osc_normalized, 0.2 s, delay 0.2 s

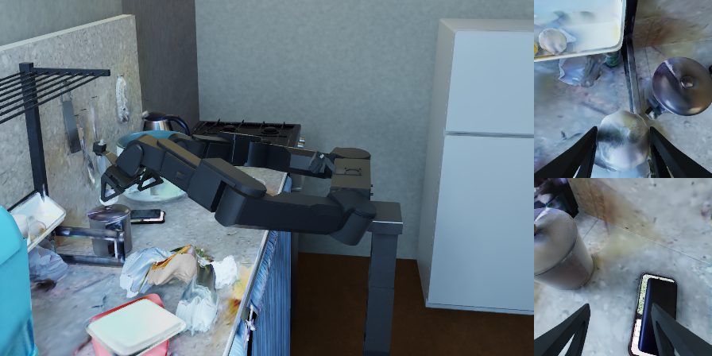R 757 18 150, 65 34 -68, 46 -89 0, 60. L 729 308 231, 60 -8 -79, -13 -99 0, 50. Base. Camera 99 1727 822, 14 -93 -34, -99 -15 0

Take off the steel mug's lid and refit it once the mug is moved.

[0.015, 0.124, 0.031, 0.032, -0.034, 0.052, -0.05, 0.000, 0.000, 0.000, 0.000, 0.000, 0.000, 0.86, 0.000, 0.000, 0.000]
